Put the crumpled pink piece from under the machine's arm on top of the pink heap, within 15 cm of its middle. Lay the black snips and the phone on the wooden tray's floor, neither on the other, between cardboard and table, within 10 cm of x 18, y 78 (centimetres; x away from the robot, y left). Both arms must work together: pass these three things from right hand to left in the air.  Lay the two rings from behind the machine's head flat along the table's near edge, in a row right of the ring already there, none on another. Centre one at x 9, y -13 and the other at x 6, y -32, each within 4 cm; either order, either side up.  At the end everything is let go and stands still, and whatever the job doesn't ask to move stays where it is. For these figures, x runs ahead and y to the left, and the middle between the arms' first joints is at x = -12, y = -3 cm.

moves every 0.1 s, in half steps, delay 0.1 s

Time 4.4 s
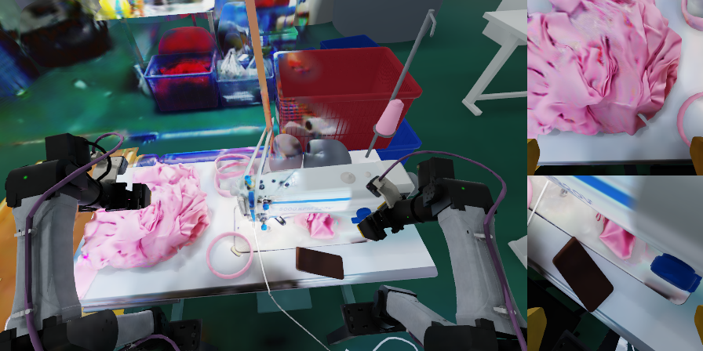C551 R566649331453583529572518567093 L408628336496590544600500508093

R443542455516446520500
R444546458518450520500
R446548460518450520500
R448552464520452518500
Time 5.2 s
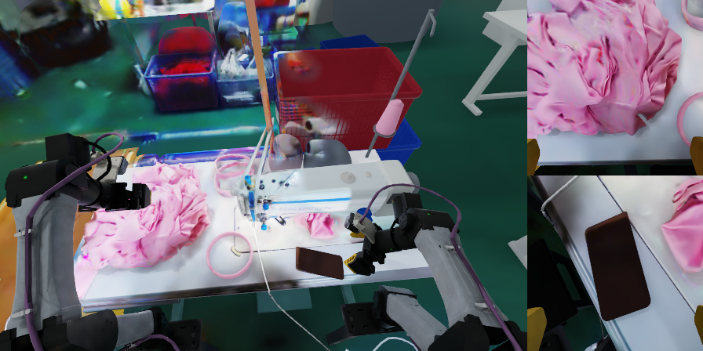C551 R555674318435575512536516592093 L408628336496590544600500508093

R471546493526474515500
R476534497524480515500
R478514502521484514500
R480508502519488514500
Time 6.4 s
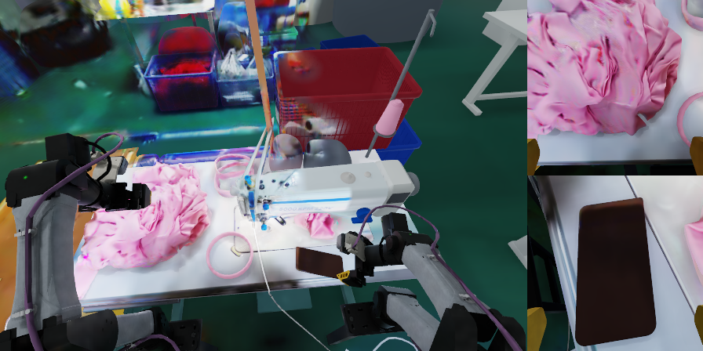C551 R553687318432571516523501597093 L408628336496590544600500508093

R485494492503496512500
R487490492501496512500
R485490490501496512500
R485490490499496512500
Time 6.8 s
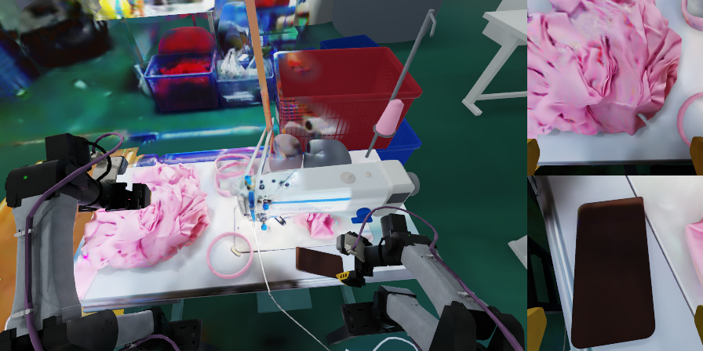C551 R553688319431571517523499597093 L408628336496590544600500508093

R485490490499498512500
R489492491499498510500
R491494491497498508500
R495496493
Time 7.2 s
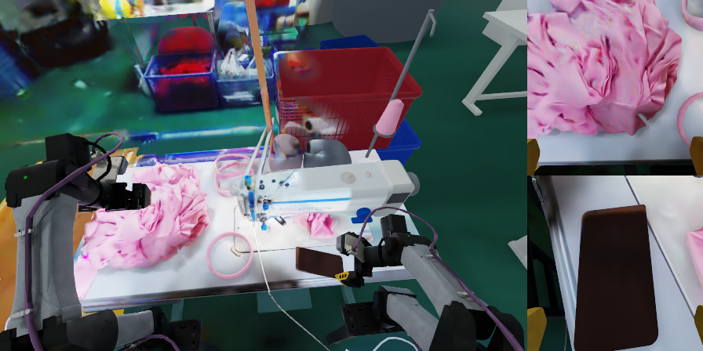C551 R551687318428568516522500598093 L408628336496590544600500508093

R497498494
R499500494
R501502494
R501502494
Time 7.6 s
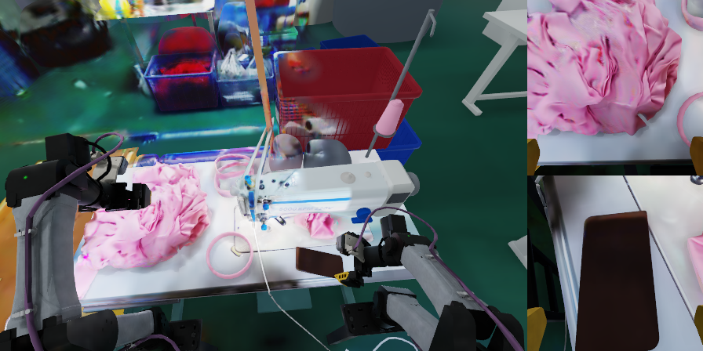C551 R551686318427567516521500598093 L408628336496590544600500508093

hold
hold
hold
hold
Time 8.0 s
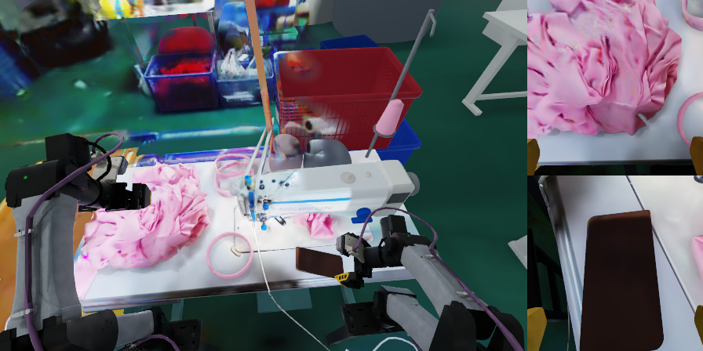C551 R551686317427567515521501598093 L408628336496590544600500508093

hold
R500522504
R498538504
R497540506
R498536516506502497500
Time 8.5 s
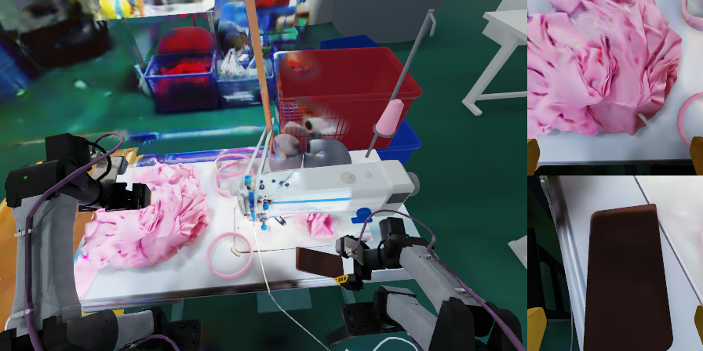C551 R551691315427567512521506598093 L408628336496590544600500508093

R498530522510502497500
R497526524512502497500
R500524522508504497500
R500520522508504497500
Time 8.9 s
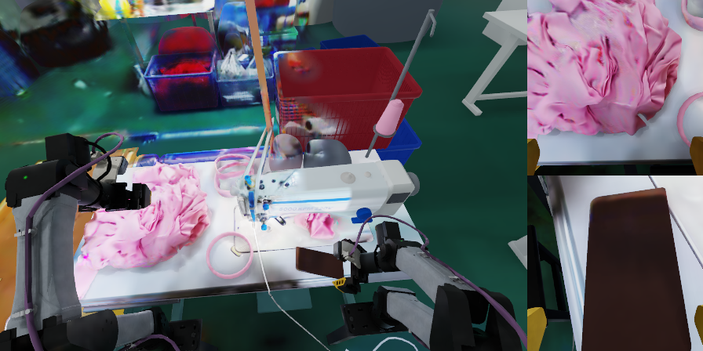C551 R550695316427567513521504598093 L408628336496590544600500508093

R500518520508502497500
R500520518508502497500
R500520516506502497500
R498518516506502497500
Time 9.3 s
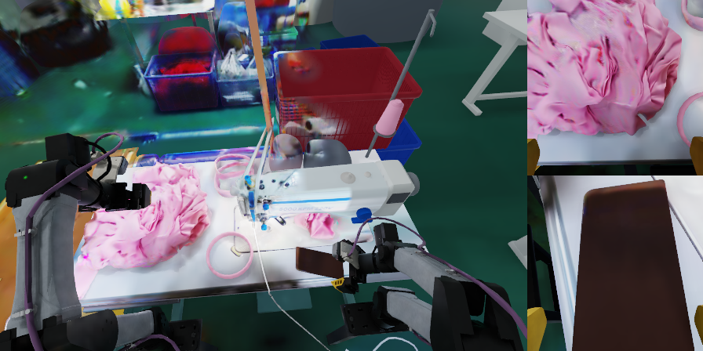C551 R550698316427567513521504598093 L408628336496590544600500508093

R500512516506502497500
R500508516506502497500
R503506512506502497500
R503506510
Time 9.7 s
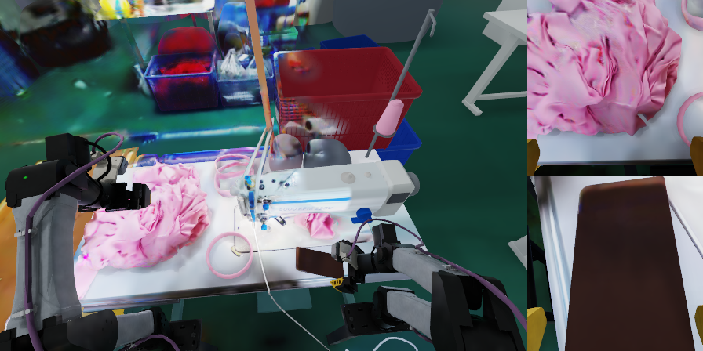C551 R550699317427566514521503598093 L408628336496590544600500508093

R501506510504502496460
R501506508504502496460
R501504506500502496460
R504504504500502496460
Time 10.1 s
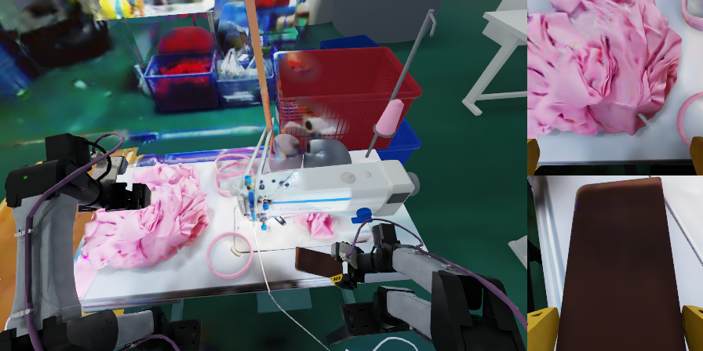C551 R549699317427566515522502598075 L408628336496590544600500508093

R504504502500502496460
R504504502
R504506502
R504504500
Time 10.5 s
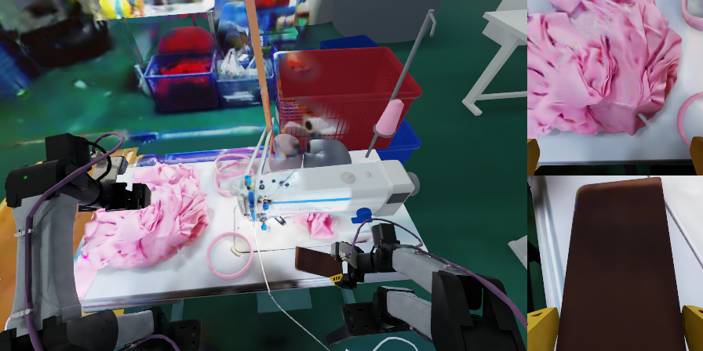C551 R549699318427566515522502598075 L408628336496590544600500508093

R504504500
R504504500
R504504500
R504504500
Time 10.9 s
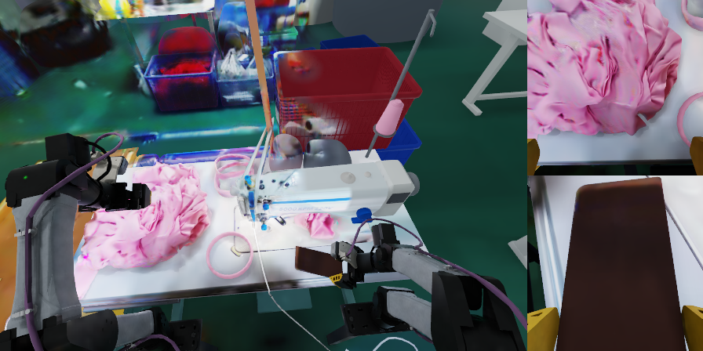C551 R549699318427566516522502598075 L408628336496590544600500508093

R504504500
R504504500
R504504500
R504504500
R504504500
R502504500
hold
R506492499 L521506496504516498500
R510480497 L541514493506532499500
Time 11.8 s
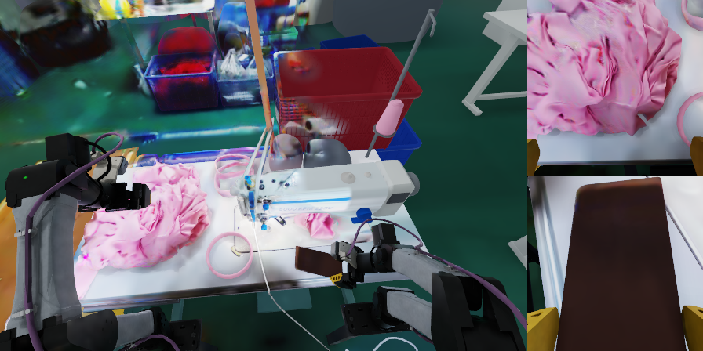C551 R549699318427566516522501597075 L409630336497590543600500507093

R506464497500496498490 L560516489510546497500
R501448494500494500490 L574506488517556496500
R476432495500488500490 L576500490521558492500
R450416496502484504490 L575500492521560492500
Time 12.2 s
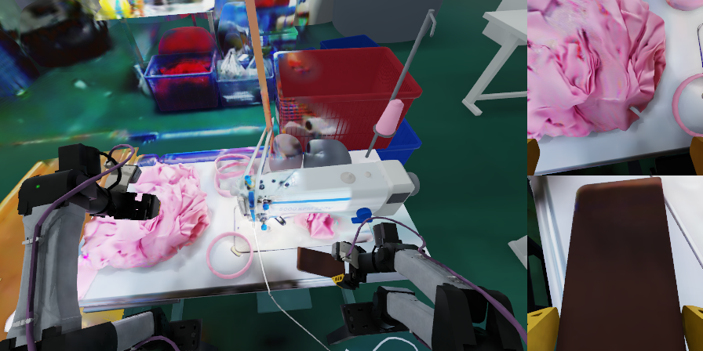C551 R551696317432572516522499598075 L416634333506590544599499488093

R448422498499486512490 L559496497517546494500
R441424501494492515490 L561498497517548492500
R435428503492494515490 L565502493517550492500
R419418503496490514490 L576508486517558490500
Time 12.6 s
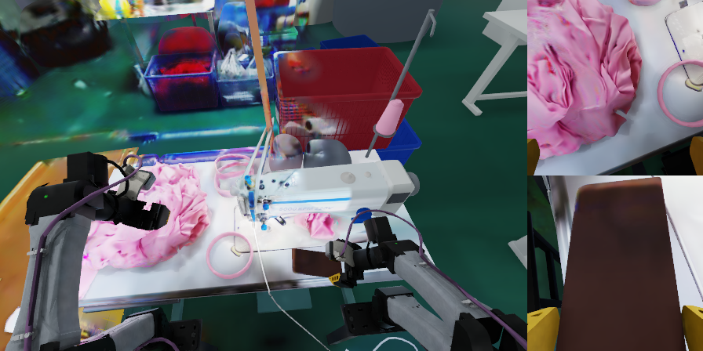C551 R544691315433574508512500599075 L423637332518588544595497468093

R414410510500492516490 L582506483519560488500
R413408518502498518490 L583504481519562488500
R411408524504500519490 L583504479520562486500
R409406526506500521490 L583504479520562486500
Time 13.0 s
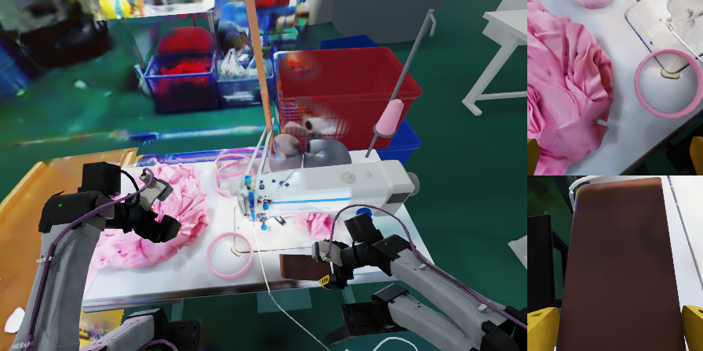C551 R534685312434575501505503600075 L434641329533585541583495444093

R404404527506498521490 L581506477518562486500
R402404527505498523490 L581506475518562484500
R399402525505498523490 L582506473518562484500
R397402525507498525490 L582506469516562482500
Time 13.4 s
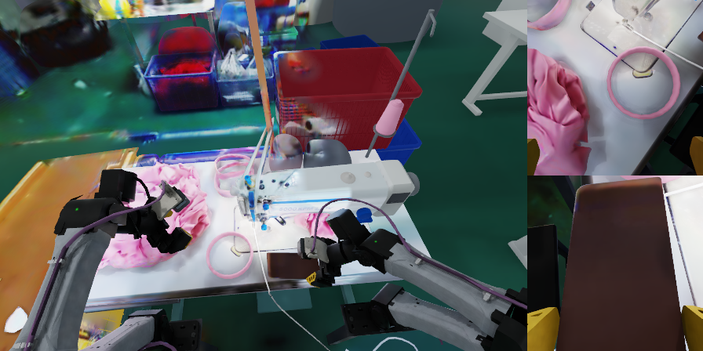C551 R524679312435576499503504600075 L444645325547582533564494423093

R395400522507498525490 L582506467516562482500
R395400522507498525490 L580506465514560479500
R395398520507498525490 L580508465514560479500
R415410521507498527490 L559500474512544483500
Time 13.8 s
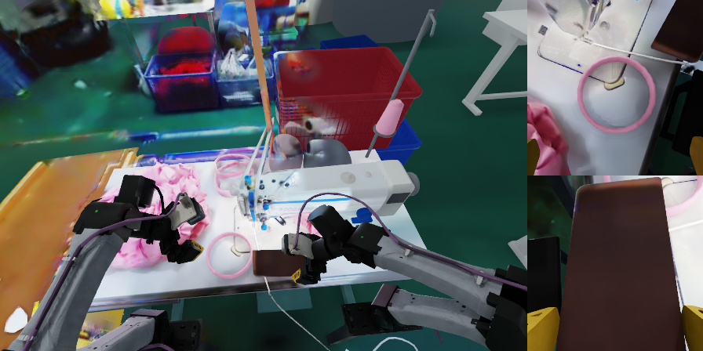C551 R513672312435576499502504600075 L454649321558579521540495408093

R419414519507498527490 L555498476510540483500
R424416516505496527490 L551500478508536483500
R418414513505494525490 L553504474504538482500
R428418514507494527490 L543502479502530484500
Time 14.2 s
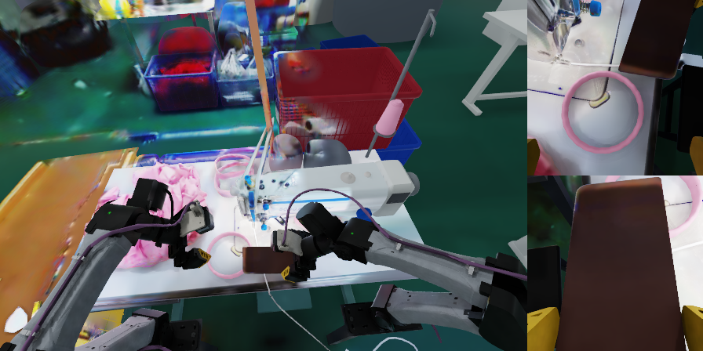C551 R507669313435576499502504600075 L461651318564576513524497403093

R444426514507496527490 L536500482502526486500
R456436511505496525490 L534498482502524486500
R456438511505494525490 L534500480502524486500
R457438509505494525490 L532500481500524486500
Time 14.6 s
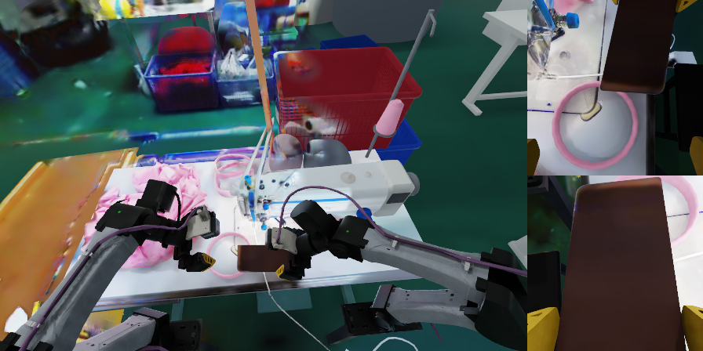C551 R505667313435576500503503600075 L465653316566574508513498401093

R457436509505494525490 L530500481500522486500
R459440507505494525490 L530498481499520488500
R468456502504492521490 L531498479499520488500
R480476496501492512490 L524496483497518488500
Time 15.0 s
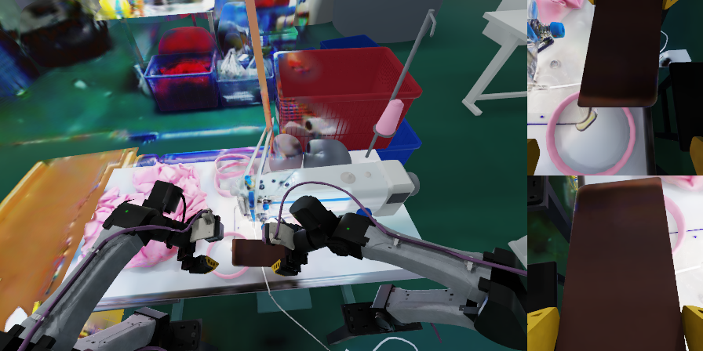C551 R501661315429570502503500600075 L467654315568574504507499400093

R492492495497494506490 L520494486497514488500
R496498496 L515494488497510490500
L513492487497508490500
L513492487497508490500
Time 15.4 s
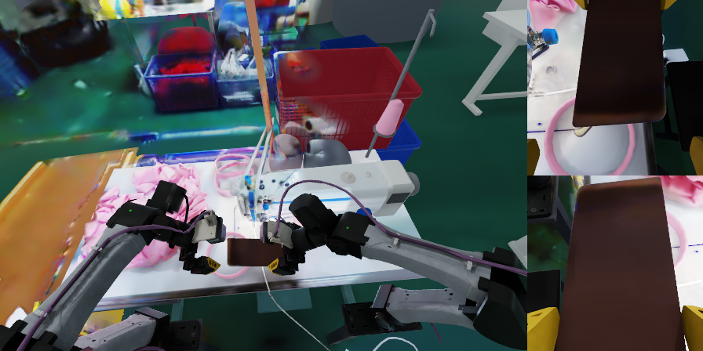C551 R499660314427568499500502600075 L468654315568573503504499400093

L512492485495508489500
L512494487497506492500
L507496489497504494500
L503498492
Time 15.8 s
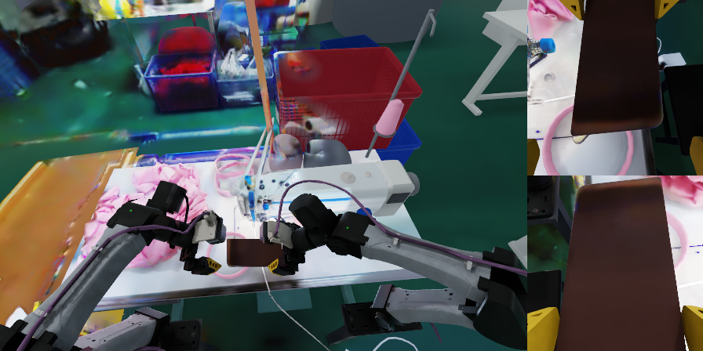C551 R499660314427568499500502600075 L469653314571570500501499400093

L500498496
hold
hold
hold
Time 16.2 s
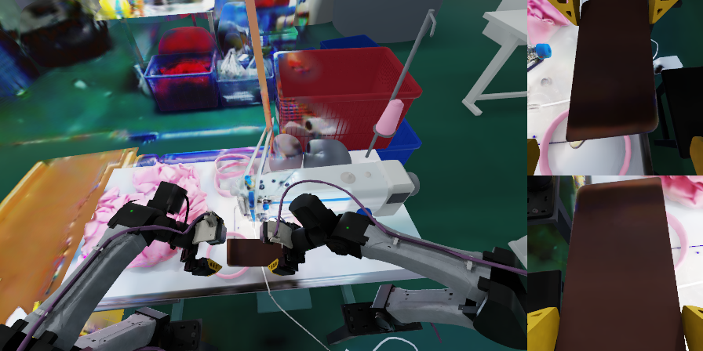C551 R499660314427568499500502600075 L470653313572569499501498400093

L514516502500500502500
L530534501500502500500
L542544503
L541540513502498500500
L536528522504496500500
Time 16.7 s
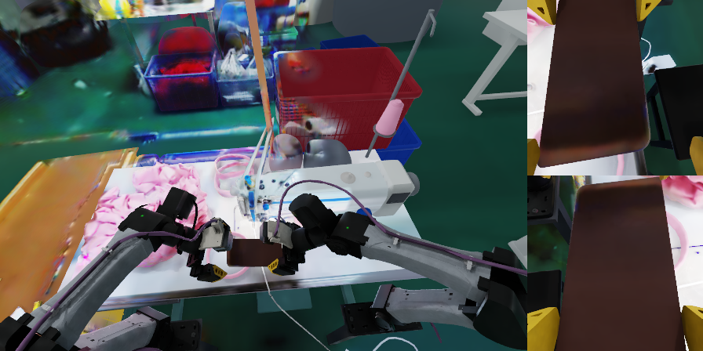C551 R499660314427568499500502600075 L475659310572569494495496400093

L531522526504492502500
L526520523502492504500
R500496500 L522520519501492506500
R500494502 L512520517501490506500
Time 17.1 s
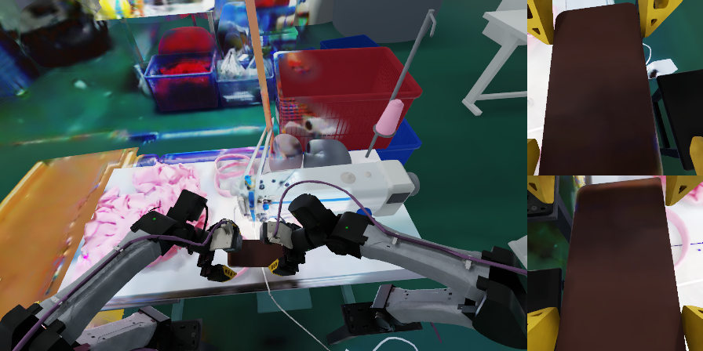C551 R500661314428569498500502600075 L480660312574567494494498400093

R498494502 L510520515501490508500
R498494502 L510516515501490506500
R498494500 L514512516501492506500
R500496502 L517512514501492506500
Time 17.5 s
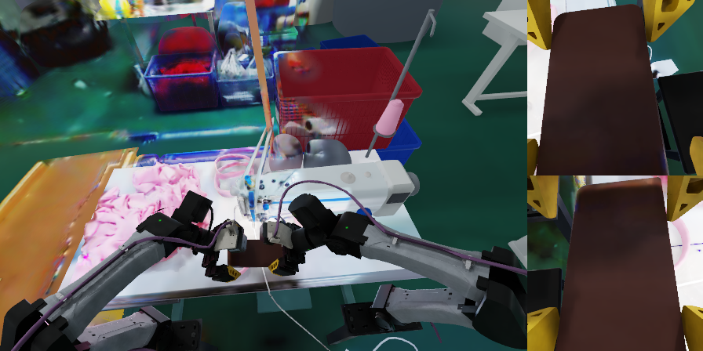C551 R500660314427569498500502600075 L482661312574567494494497400093

R500496502 L510512515501492506500
R500496502 L506510515501492506500
L500508514501492506500
L500508514501492506500
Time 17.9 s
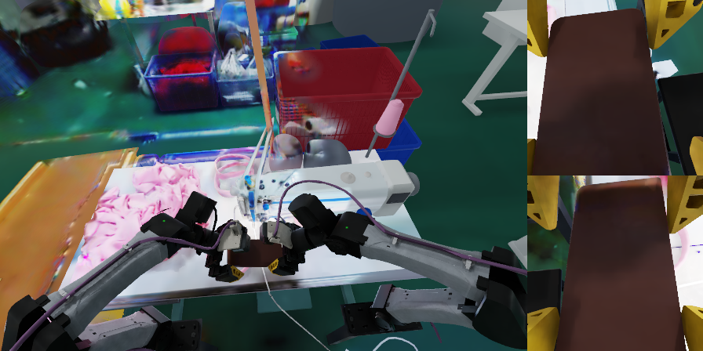C551 R499660314427568498500502600075 L484662312573568494494497400093

L498508514503492506500
L498508514503492506500
L498506514504494504500
L499506512502496502500
